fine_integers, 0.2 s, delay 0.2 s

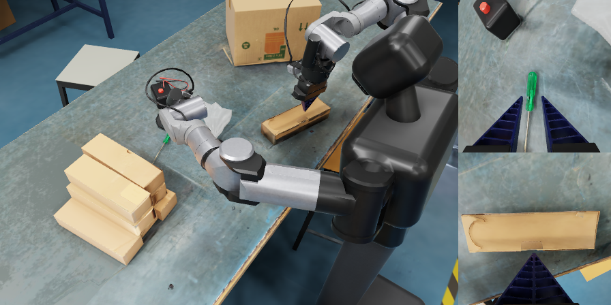R 322 -181 99, 16 -6 -99, -35 -94 0, 0. L 653 133 48, 53 -35 -77, -83 -39 -39, 32. Camera -51 758 984, 39 -53 -75, -80 -59 0
32156,-18145,9854,30515,-5571,2657,0,65344,13313,4821,-23766,17127,-10491,3153

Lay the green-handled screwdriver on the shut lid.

32155,-18119,9875,30519,-5557,2672,0,66955,13280,2118,-23711,17054,-10348,3044
